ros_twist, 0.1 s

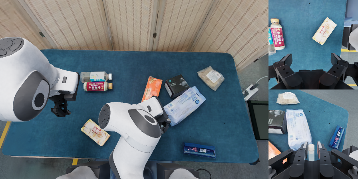R 280 -146 222, 14 -67 -73, -91 -37 16, 21. L 324 250 301, -3 0 -100, -100 0 3, 85. Camera 142 -19 868, 39 2 -92, 2 -100 -1

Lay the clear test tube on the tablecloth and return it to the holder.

right_twist: {linear: {x: -0.047, y: 0.072, z: -0.070}, angular: {x: -0.15, y: -0.13, z: 0.13}}
right_gripper: {position: 0.062}
left_twist: {linear: {x: 0.000, y: 0.000, z: 0.000}, angular: {x: 0.00, y: 0.00, z: 0.00}}
left_gripper: {position: 0.085}
